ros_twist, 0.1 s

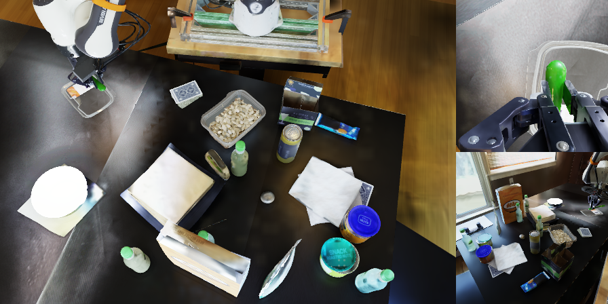R 307 -485 77, -3 1 -100, 81 -59 -3, 20. Camera 970 6 1001, -44 -5 -89, -10 99 0

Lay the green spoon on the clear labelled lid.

twist: {linear: {x: -0.001, y: 0.001, z: -0.069}, angular: {x: 0.01, y: 0.03, z: -0.10}}
gripper: {position: 0.000}
